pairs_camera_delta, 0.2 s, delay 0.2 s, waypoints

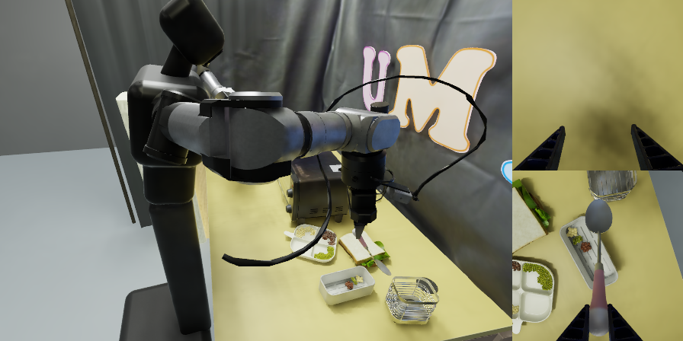R 257 158 670, 21 85 48, -18 52 -84, 17. L -59 -69 1346, 22 68 70, 78 31 -55, 60. Camera 728, -1 -87 -50

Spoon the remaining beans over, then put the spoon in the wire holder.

R: position x=+9 y=+5 z=-2 rotation rx=+0.5 ry=+1.6 rz=+1.0 grip=-17 | L: position x=+0 y=+0 z=+0 rotation rx=+0.0 ry=+0.1 rz=+0.0 grip=+1
